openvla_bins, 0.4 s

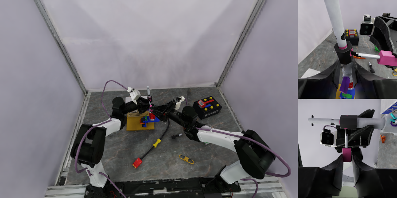R 26 54 757, -80 -47 37, -5 67 74, 19. L 12 22 833, 92 -36 14, 36 69 -62, 26. Camera 893, -2 -66 -76

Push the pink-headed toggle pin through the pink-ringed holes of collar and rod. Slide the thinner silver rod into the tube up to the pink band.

128 128 127 128 128 127 0 128 128 128 127 128 127 71
